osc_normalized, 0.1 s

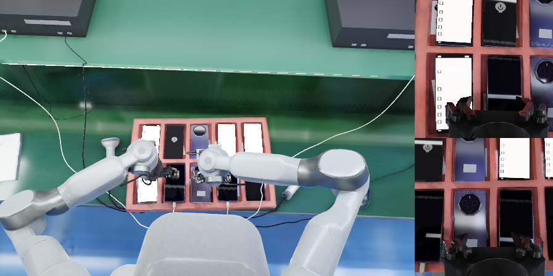R 455 -57 96, 19 2 -98, 7 -100 0, 81. L 460 118 79, 14 -14 -98, 6 -99 15, 82. Camera -6 -39 1314, 47 0 -88, 4 -100 1

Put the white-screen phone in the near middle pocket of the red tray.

[0.012, 0.008, -0.006, -0.007, -0.005, 0.002, -0.81, 0.003, -0.003, -0.009, 0.000, 0.000, 0.000, -0.82]
